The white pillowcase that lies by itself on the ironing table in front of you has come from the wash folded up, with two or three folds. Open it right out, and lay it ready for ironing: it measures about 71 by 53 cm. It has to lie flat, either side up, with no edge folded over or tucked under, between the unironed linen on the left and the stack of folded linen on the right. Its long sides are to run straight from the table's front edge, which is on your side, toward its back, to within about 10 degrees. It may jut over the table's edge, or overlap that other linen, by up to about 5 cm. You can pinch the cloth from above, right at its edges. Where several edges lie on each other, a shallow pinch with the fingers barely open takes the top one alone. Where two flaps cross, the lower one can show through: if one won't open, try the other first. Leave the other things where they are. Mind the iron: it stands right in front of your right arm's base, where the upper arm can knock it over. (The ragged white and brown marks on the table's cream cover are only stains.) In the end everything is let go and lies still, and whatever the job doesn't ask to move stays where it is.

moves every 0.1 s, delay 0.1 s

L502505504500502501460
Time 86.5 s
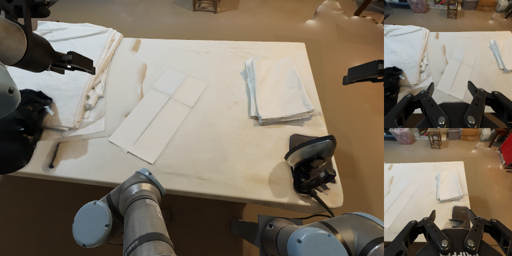C564 R597586324503588548600501491088 L420588341505588547600499492088

L504511509499504501460
L509527521498512503460
L514541533497520505490
L519554544496530508460
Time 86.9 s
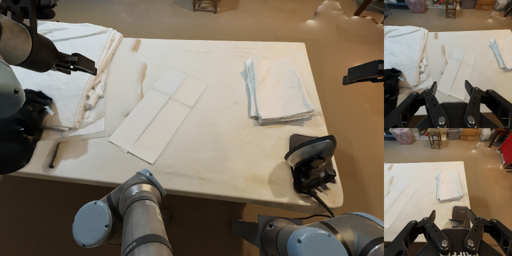C564 R597586324503588548600501491088 L421591343506589546599500488068

L523563551495538510461
L524566553495544512475
L525566554494547513475
L524564552494548513485
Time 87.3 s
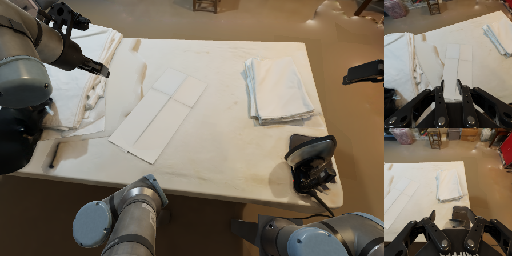C564 R597586324503588548600501491088 L426604355512591540591506460032

L523561550494549513500
L522558549494549513500
L522556548494550513500
L521556548494550513500
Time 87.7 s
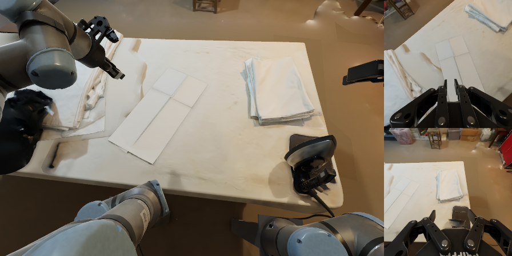C564 R597586324503588548600501491088 L431619367516594529567512426023

L521555548494550513500
L521556548493550513500
L521557548493550513500
L521559549493550514500
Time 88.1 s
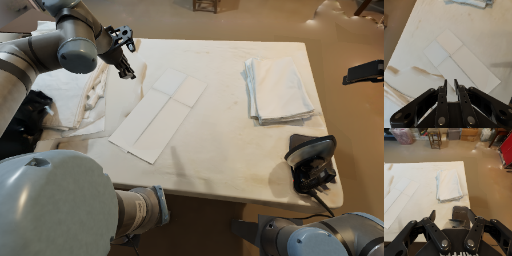C564 R597586324503588548600501491088 L436633379515597518530512405023

L521561550494550514500
L522567553494550513500
L523572556494549513500
L523575554494544512500
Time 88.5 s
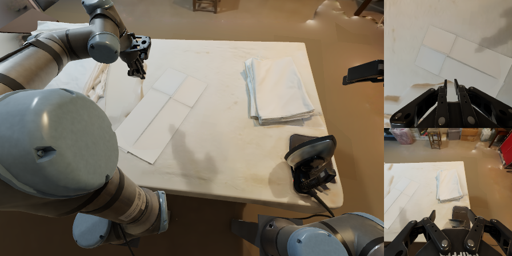C564 R597586324503588548600501491088 L441647391509599507487508401023

L522577551495539510500
L517566539496527507500
L512555527498517505500
L507537516499510503500
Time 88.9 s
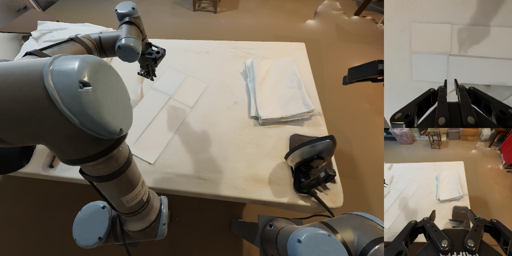C564 R597586324503588548600501491088 L446664403502600501456501410023

L504523509500505501500
L502512505
L501506503
L501503501
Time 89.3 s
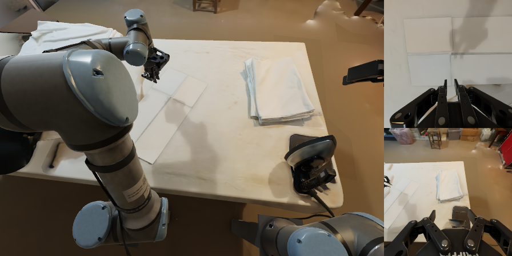C564 R597586324503588548600501491088 L447671406500600500450500413023

hold
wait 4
L503504497
L507508495
L512524492500501500500
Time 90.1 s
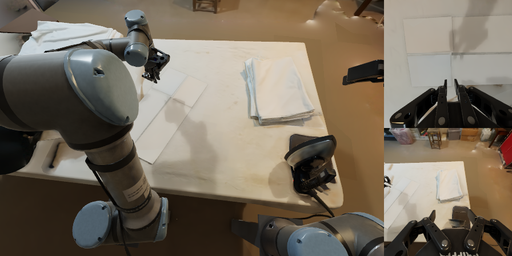C564 R597586324503588548600501491088 L448672406500600500450500414023

L516539489
L514548491
L510552493
L506545495
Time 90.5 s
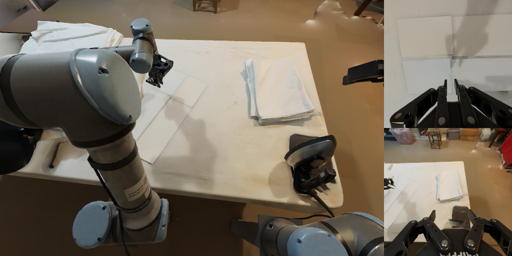C564 R597586324503588548600501491088 L451680404500600500449500414023

L503537497
L502525499
L501515499
L500508500500500500478
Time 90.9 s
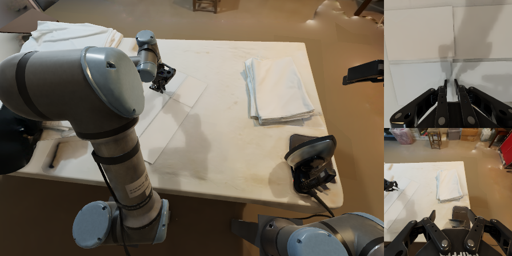C564 R597586324503588548600501491088 L452689403500600500449500414023

L500504500500500500478
L500502500499500500478
hold
L500502499499500501488
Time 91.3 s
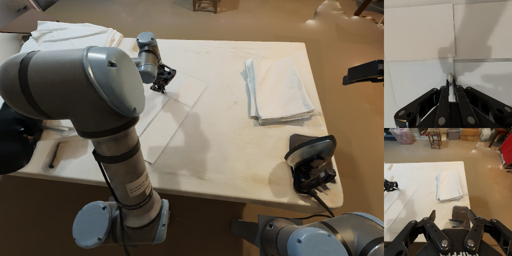C564 R597586324503588548600501491088 L452691403500600501449501414012

L500501499499500501488
L499501499500500501488
hold
hold
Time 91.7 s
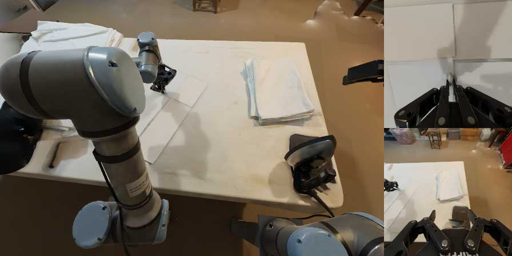C564 R597586324503588548600501491088 L452691403500600500449500414012

hold
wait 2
L499492498
L499484497
L493464488
